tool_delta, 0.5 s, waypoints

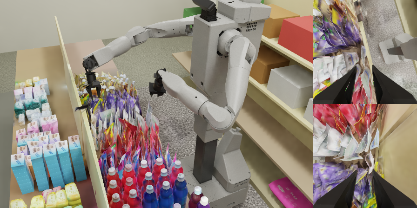R -378 1015 1560, 17 90 -40, -89 -3 -45, 39. L -10 1024 1597, -19 89 42, 98 16 10, 39. Base. Camera 1298, 0 56 83, 100 0 0

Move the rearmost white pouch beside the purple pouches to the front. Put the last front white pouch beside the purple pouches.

R488471455499501501501 L477537457496500506501 B500500500
